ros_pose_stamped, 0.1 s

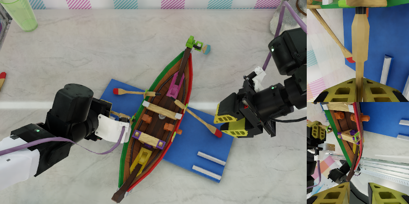R 226 -125 206, -8 70 -71, -45 -66 -60, 19. L 310 143 94, 64 -29 -71, -66 25 -71, 5. Camera 12 2 714, 46 3 -89, 1 -100 -2
right_pose: {position: {x: 0.2264, y: -0.1246, z: 0.2059}, orientation: {x: -0.901, y: 0.202, z: 0.125, w: 0.363}}
right_gripper: {position: 0.0193}
left_pose: {position: {x: 0.3103, y: 0.1432, z: 0.0944}, orientation: {x: -0.517, y: 0.766, z: -0.325, w: 0.200}}
left_gripper: {position: 0.0052}

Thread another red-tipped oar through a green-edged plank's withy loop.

right_pose: {position: {x: 0.2265, y: -0.1249, z: 0.2057}, orientation: {x: -0.901, y: 0.202, z: 0.125, w: 0.363}}
right_gripper: {position: 0.0200}
left_pose: {position: {x: 0.3048, y: 0.1331, z: 0.0944}, orientation: {x: -0.521, y: 0.763, z: -0.324, w: 0.202}}
left_gripper: {position: 0.0000}
